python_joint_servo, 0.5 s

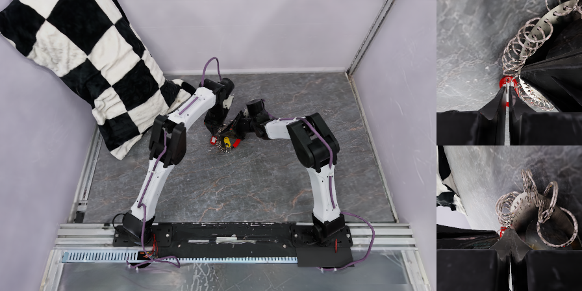R joints 26 128 74 12 -29 66, 412 28 15, 36 74 -58, -26 -51 -82, 0. L joints -31 144 131 -72 -1 -10, 404 60 30, 9 -3 -100, -37 -93 0, 2. Camera -167 14 956, 48 3 -88, 1 -100 -3
right.servo_j([0.457, 2.227, 1.285, 0.203, -0.509, 1.145])
right.gripper.move(0.000)
left.servo_j([-0.538, 2.506, 2.279, -1.252, -0.023, -0.166])
left.gripper.move(0.002)

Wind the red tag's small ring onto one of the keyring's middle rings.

right.servo_j([0.456, 2.231, 1.281, 0.187, -0.511, 1.147])
left.servo_j([-0.533, 2.503, 2.274, -1.265, -0.017, -0.169])
left.gripper.move(0.000)
